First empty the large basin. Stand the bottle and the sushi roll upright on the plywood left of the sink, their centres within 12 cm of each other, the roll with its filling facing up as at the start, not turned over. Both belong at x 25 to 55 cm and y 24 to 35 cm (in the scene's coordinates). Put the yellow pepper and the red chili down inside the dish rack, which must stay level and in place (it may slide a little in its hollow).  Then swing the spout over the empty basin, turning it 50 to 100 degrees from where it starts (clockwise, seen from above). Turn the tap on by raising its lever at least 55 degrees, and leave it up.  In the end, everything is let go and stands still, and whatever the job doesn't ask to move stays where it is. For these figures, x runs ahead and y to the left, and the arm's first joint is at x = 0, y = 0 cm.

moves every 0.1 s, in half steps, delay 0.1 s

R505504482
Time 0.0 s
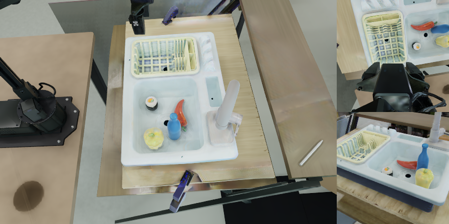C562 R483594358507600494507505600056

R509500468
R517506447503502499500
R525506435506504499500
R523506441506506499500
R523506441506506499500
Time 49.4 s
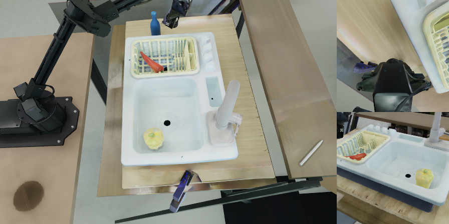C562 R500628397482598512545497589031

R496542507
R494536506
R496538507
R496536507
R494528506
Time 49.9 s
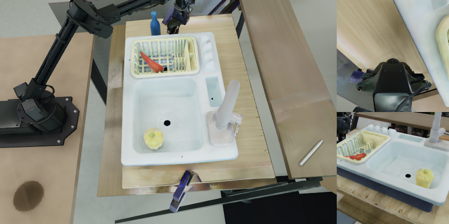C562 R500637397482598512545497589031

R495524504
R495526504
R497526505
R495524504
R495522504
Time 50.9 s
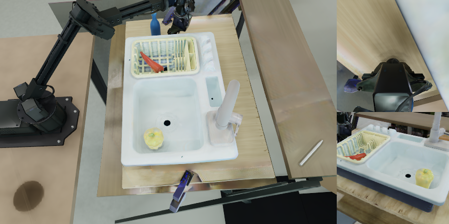C562 R500642397481598512545498589031

R495512504
R497508505
R497508505
R497506505
R496504502
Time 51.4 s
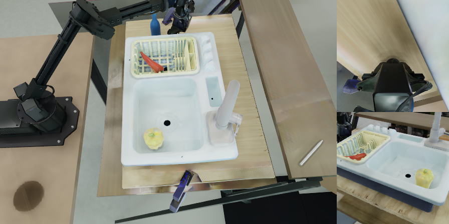C562 R500643398481597512545497589031

R499504502
hold
hold
hold
R500500500500500500516
R500500500500500500516
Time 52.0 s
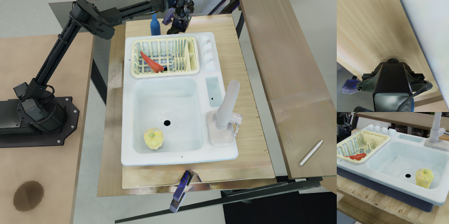C562 R499644398481597512544498590033

R500500500500500500510
hold
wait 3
R503472502
R505446503
R502420497498488499500
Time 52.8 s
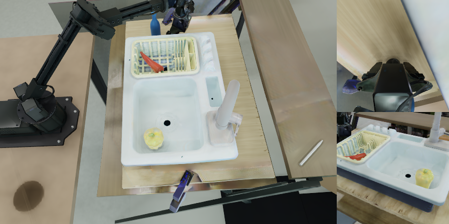C562 R500642398480597512544498590045

R499404490498478499500
R496398473499472497500
R492396461499468494500
R488406440497468493500
R485412426498468492500
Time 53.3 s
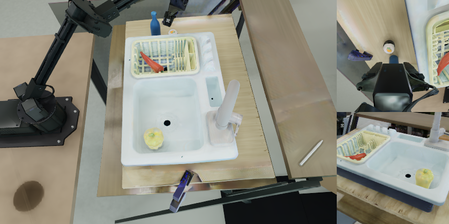C562 R497621395477597508520497598045

R481432419499472494500
R486456415497478498500
R489468424497482498500
R491476425496482495510
R490482420497478493510
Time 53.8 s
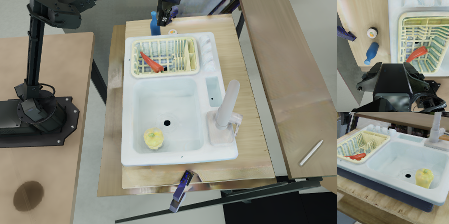C562 R492609379477597502492497600047

R493486429499482494506
R494488427499482494500
R492492419497478493500
R494494427496484495500
R495492426498484496500
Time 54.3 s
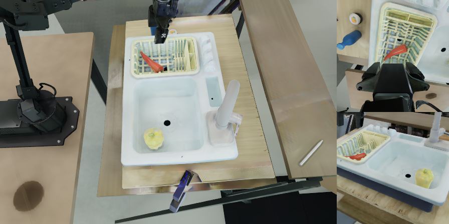C562 R489607363479598497470496595055

R494494420499478494500
R495494426498482496500
R494494425498484496500
R495498419499478494500
R496498429498482496500
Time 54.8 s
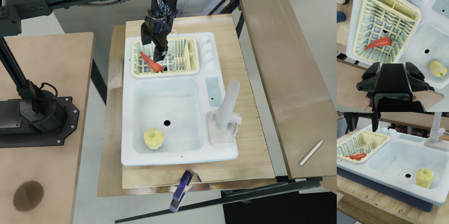C562 R487607347482598495449495586055

R496498424496484495500
R497502420498480496500
R496502424497484498500
R498502422497484498500
R500506419498480496500
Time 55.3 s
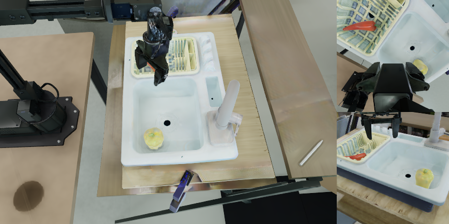C562 R487608331485599493432495573055

R498506418498484496500
R497508415497484498500
R499512416497484498500
R500512422497486498500
R496508443497494501500
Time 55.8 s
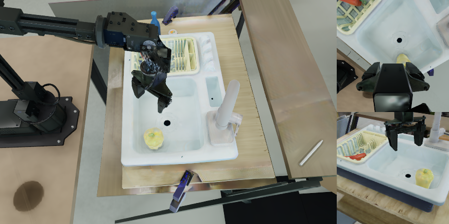C562 R488610314490599492418497557055

R496514455496496502500
R500520460497494501500
R499520461497494501500
R497518465496496502500
R496514473
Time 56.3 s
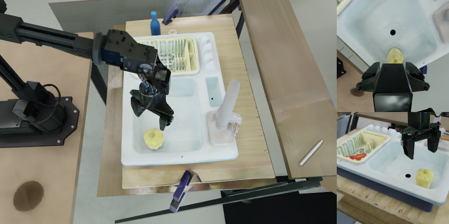C562 R488613305493599491414498551055

R496514481496498502500
R495516485
R496518488
R496518488
R497518486
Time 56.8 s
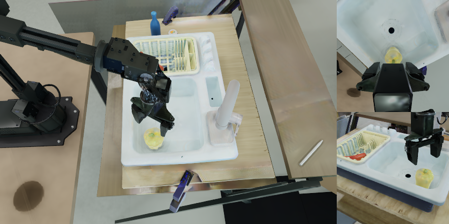C562 R489616304493599491413498549055

R496512488
R495506490
R495504490
R497502491
R495502490
R495502490
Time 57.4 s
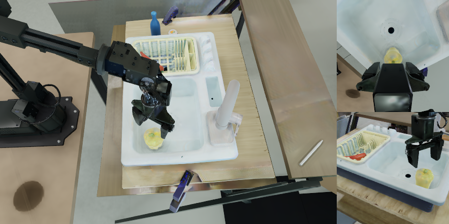C562 R489617303492599490413498550055

R497502493
hold
hold
hold
R499514497500498500500
R499530497
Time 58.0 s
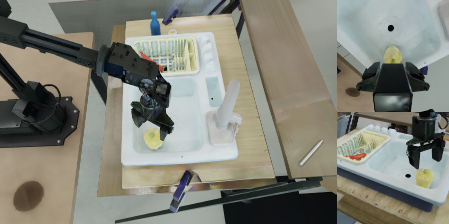C562 R488618302492599489413499550055

R497538498
R497540501
R497534501
R498526499
R500520500
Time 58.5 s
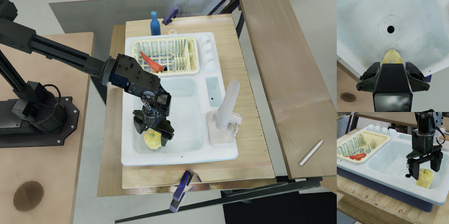C562 R488626302492599489412498548055

R499516502
R497510501
R500508500
R502506501
R499506502
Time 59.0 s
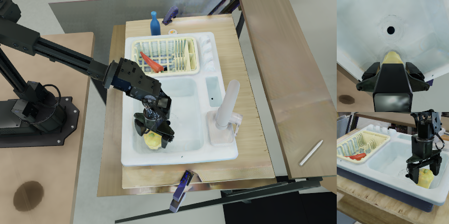C562 R488629302492599489412498547055

R500504500500502500494
R500500500500502500494
R500500500500502500488
R500500500500502500488
R500500500500500500488
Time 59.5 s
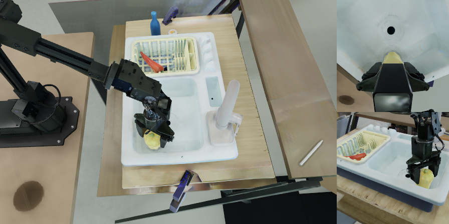C562 R488630302492599489412498547047

R500500500500500500488
R500500500500500500494
R500500500500500500494
R507470507500500500494
R516440512500500500504
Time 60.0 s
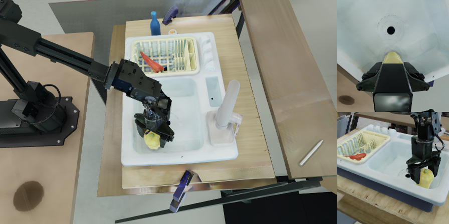C562 R488630302492599489412498548046

R510432511
R500434507
R494446506
R498456506
R500474504
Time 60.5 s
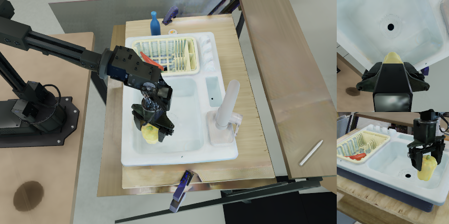C562 R488618301490599489413497550046

R501486506
R501490506
R501490506
R501492506
R501492506
R501494506
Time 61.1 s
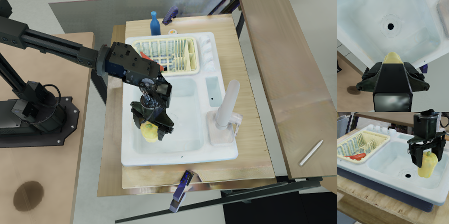C562 R488617301490599489414497550046

R501496503
hold
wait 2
R501488513501496498500
R502478523500492500500
R503476547500482500500
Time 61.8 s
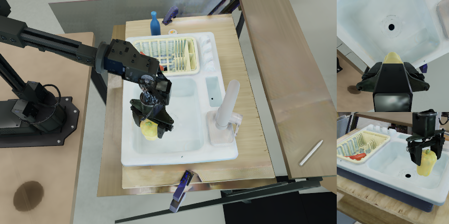C562 R488615303491599489413497549046

R506480565501476498500
R506484565501478498500
R505488570500474500500
R507490574500472500500
R506492573500472500500
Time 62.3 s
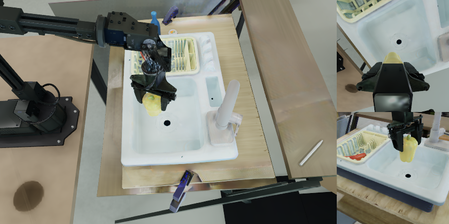C562 R489610317493599487406498533046

R506496573500472500500
R505498577500468500500
R505498567500472500500
R505500567499472502500
R506504573499470502500
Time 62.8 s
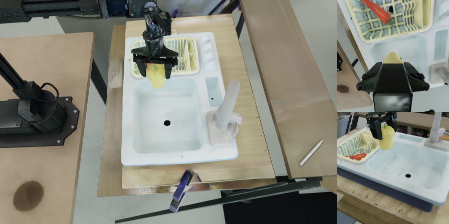C562 R491607334498599487401500510046

R506508565499474502500
R503510566499472502500
R504512571499470502500
R504512564499474502500
R504524564499474502500
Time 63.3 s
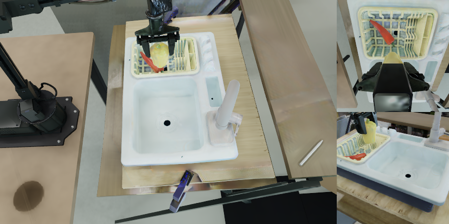C562 R492608351501599487401500487046

R504534564499472502500
R504532553499478502500
R505540541499480502500
R507546533501482498500
R504544527500484500500
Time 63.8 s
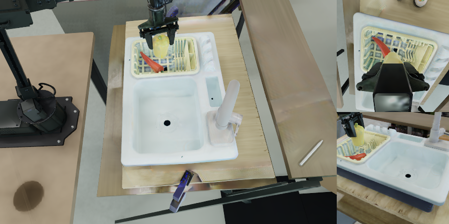C562 R493614362501599486405497470046

R501542517500486500500
R499540509498490499500
R498534503497492501500
R499526502499494502500
R500522500
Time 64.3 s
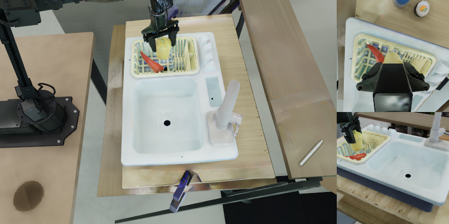C562 R493620366504599488408499462046

R500524500
R501524498
R499522497
R499520497
R501520498
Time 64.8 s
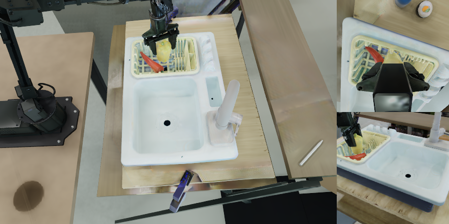C562 R493623366504599488408499461046

R501518498
R499516497
R499514497
R501510498
R501510498
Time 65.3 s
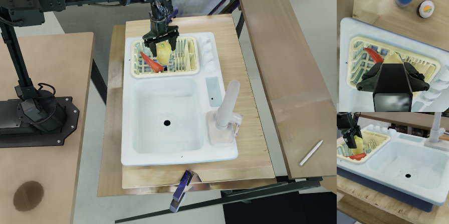C562 R493625366504599488408498460046

R501508498
R499508497
R501504498
hold
hold
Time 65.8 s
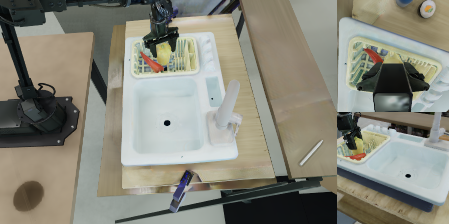C562 R493626366503599488408498460046

hold
hold
R500500500500498500514
R500500500500498500510
R500500500500500500507
hold
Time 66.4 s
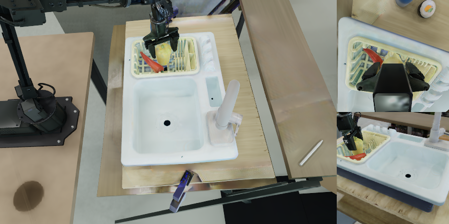C562 R493626366504599487408498460055

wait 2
R504468500
R508434503
R504426491506510502500
R498434477514520504500
R490440456520526506500
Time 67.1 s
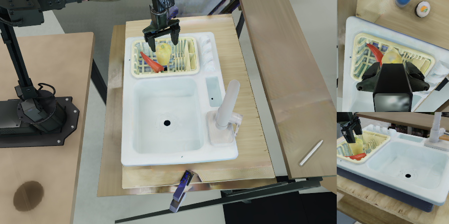C562 R493619366502599488408497461055

R493442436524532503500
R494452427524536503500
R493460426524536503500
R492470428523536505500
R495472430524536503500
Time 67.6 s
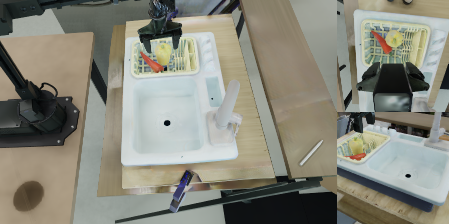C562 R493607351500600506401501486055

R497474431525534502500
R499476431525534502500
R501478432524534499500
R503480433524534499500
R504480434525534497500
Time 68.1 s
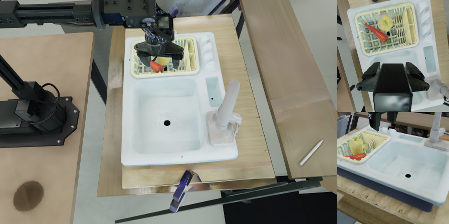C562 R494602335505597525401501514055

R508480432524534496500
R512480434523534493500
R513480435524534492500
R519482434523534491500
R519480434521534490500
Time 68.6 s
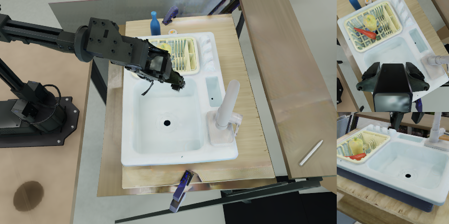C562 R496599319517590541409499541055

R523478434520534487500
R529480433521534485500
R533480431520534484500
R535480427520534484500
R522486455511522490500
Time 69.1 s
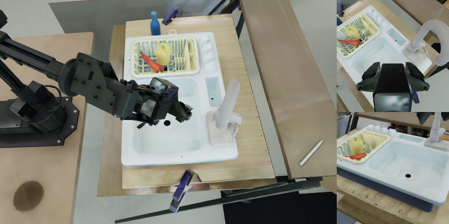C562 R501595304538580547422500563055

R524486456509520489500
R535480446514524485500
R526484455512520489500
R528490461508518491500
R542486468509518489500
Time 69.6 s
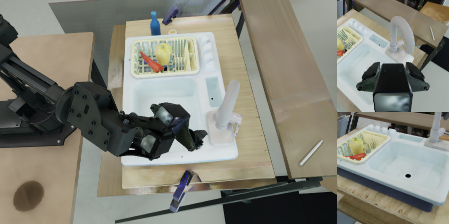C562 R507593293552572545434501575055

R555488495508514491500
R563498521506508494500
R554498537
R549500546
R527498536
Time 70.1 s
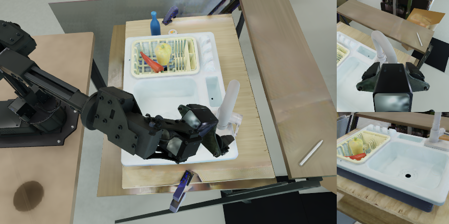C562 R519592292560568542442500582055

R508496524
R494494520
R490494522501504498500
R481494526501514498500
R472488525501522498500
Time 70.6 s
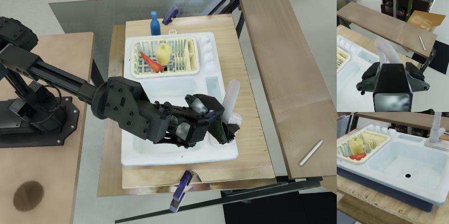C562 R521593297562567541444501583055

R466486531500528500500
R466484535499532497500
R467484543499530497500
R469484549499530497500
R478484553499530497500
